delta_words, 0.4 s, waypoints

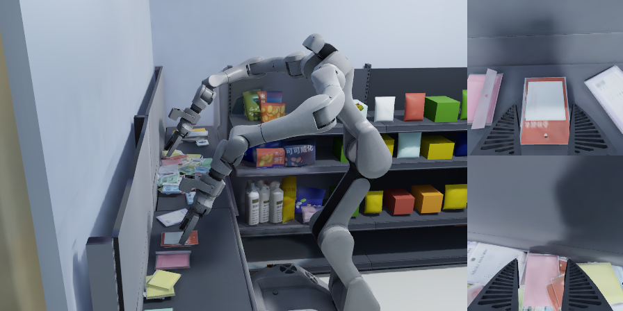R -323 746 2114, -56 82 -14, -24 0 97, 88. L -179 803 1402, -48 87 -9, -11 4 99, 101. Camera 827, 0 34 94, 100 0 0

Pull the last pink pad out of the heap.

R down 35 near 1 close 1 L left 8 up 37 away 6 open 1
